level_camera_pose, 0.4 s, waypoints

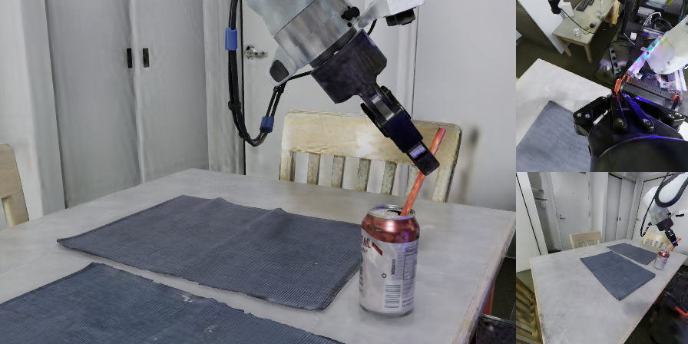R 191 141 641, 66 75 -5, -8 1 -100, 8. Camera 323, 0 23 97, 100 0 0
R548535410566575495492501400008

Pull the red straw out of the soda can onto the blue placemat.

R561498408566575497493503400000
